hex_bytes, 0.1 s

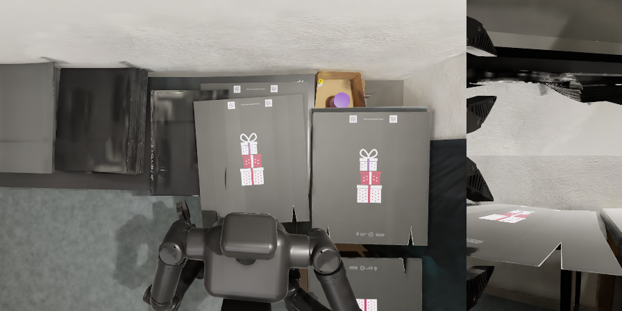R 94 1283 -328, -25 24 94, 7 97 -24, 86. L -361 1302 -265, -29 0 96, 0 -100 0, 55. Camera 1311, -8 100 -2, 100 8 0

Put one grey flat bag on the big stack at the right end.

7F67FF8348008008003F78008008008008008007E7
